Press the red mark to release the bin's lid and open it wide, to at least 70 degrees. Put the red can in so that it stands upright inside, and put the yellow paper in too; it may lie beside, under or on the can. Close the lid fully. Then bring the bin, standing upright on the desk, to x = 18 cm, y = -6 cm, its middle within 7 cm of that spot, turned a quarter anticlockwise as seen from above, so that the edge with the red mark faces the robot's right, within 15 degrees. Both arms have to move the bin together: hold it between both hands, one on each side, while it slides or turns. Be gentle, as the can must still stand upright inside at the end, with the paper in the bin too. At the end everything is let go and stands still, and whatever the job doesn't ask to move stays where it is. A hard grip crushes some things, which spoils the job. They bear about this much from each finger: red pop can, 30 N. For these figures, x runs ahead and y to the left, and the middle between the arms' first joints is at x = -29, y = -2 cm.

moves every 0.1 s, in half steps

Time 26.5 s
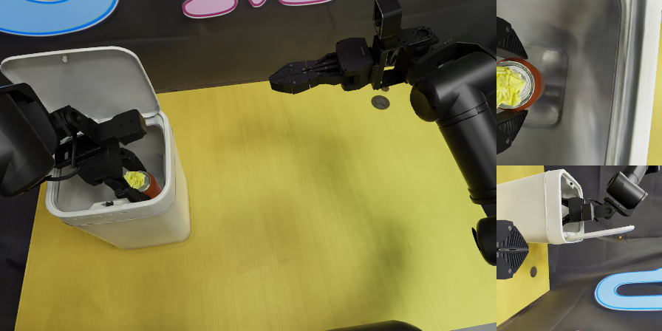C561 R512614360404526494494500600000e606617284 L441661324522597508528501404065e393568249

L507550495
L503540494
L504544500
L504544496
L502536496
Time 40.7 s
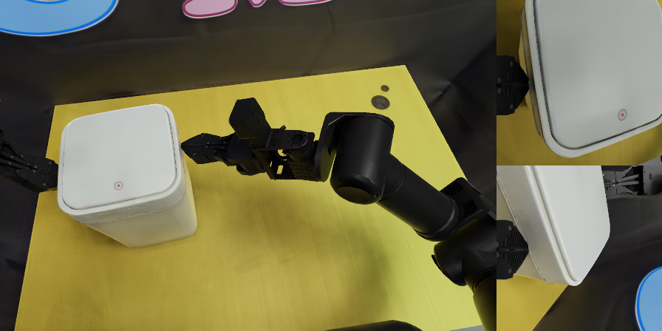C561 R468636336414543528531499595000e596629280 L412636315548587503508499400000e385567232

R534496486500494502500 L562492507502504496500
R544494489500494502500 L570490508502504496500
R549492489 L576488508502504496500
R555492494 L584488507
R559492496498494504500e547492473 L588488506
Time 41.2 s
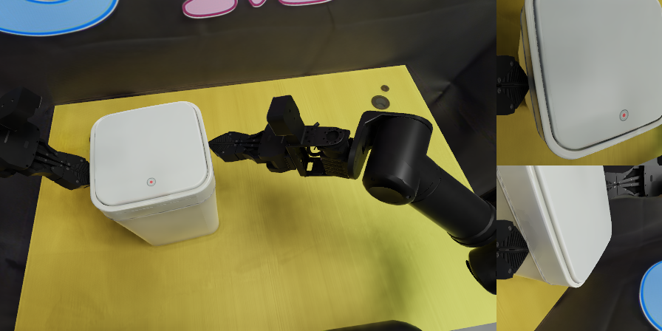C561 R483637338414544527529499596000e607626276 L427636317549587503509499400000e386565233

R558490500498492502500e543488477 L590486502502500496500
R556490506498492500500 L589486500502498496500
R532490502498494502500 L567486497
R532490504498492502500 L567486495502498496500e502498502
R540490504498488500500 L577486497502492496500e502496500
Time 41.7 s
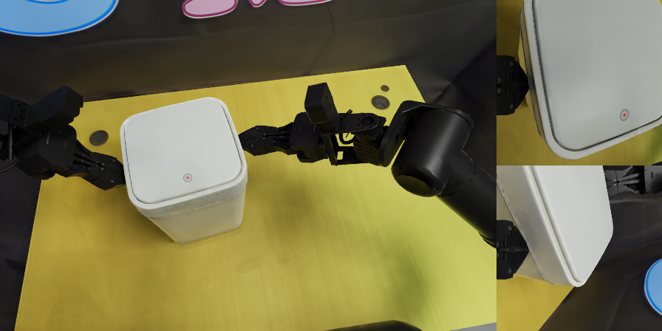C561 R497637341414546522525500597000e616622272 L443636317548587506515499401000e388562235

R535490508500490500500 L574486490
R529488507498490500500 L572488490502498496500
R535490510498488500500 L577488493504492496500
R529488509500488500500 L572486490504496498500
R525490509498486498500 L570486490502494498500
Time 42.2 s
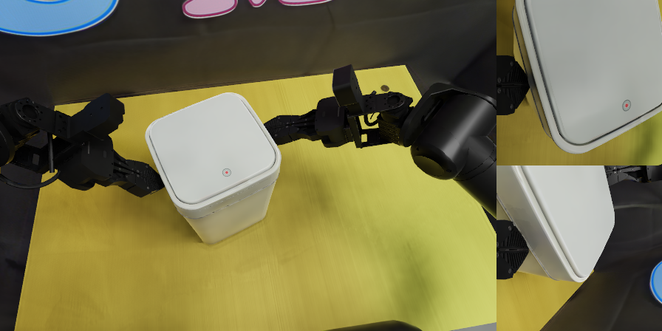C561 R508637346414549516519501598000e621616272 L458636314549587510523498403000e389559236

R529490513498484498500 L576486490502490496500
R521488510498488498500 L570486490504494496500
R517490510498488498500 L568488489504492498500
R521490512498484496500 L574490490504488498500
R513490510500486498500 L563488491504492496500e510494515
